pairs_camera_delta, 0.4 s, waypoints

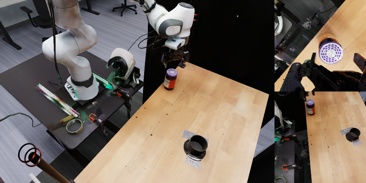R 212 -140 950, 0 68 74, 100 -5 5, 88. Camera 762, 0 -68 -74

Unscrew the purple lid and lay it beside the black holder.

position x=-4 y=+27 z=+21 rotation rx=+0.0 ry=-0.1 rz=+0.0
